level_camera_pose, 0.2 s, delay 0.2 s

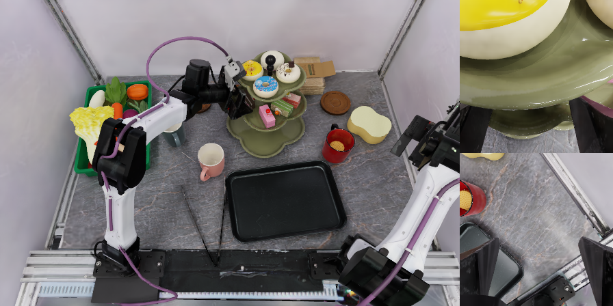R 435 686 367, 39 75 53, 80 1 -60, 92. L 9 772 643, 85 37 37, 41 -4 -91, 82. Camera 940, -4 86 50, 100 5 0
R609672342539575553580501440092 L502693411585537537541496409082

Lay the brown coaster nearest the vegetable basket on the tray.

R609672342539575553580501440093 L485686408581538544548498412083
